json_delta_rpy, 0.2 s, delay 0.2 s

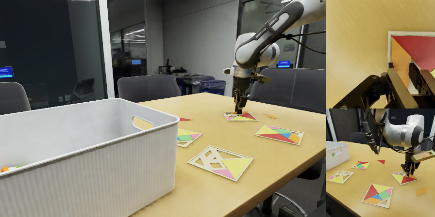R 650 -199 19, 7 -5 -100, -84 54 -8, 29. Camera 26 535 273, 86 -45 -26, -47 -88 -2

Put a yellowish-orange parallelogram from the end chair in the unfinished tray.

{"arm": {"position": {"x": 2.2, "y": 1.6, "z": 1.2}, "grip": 0.00}}
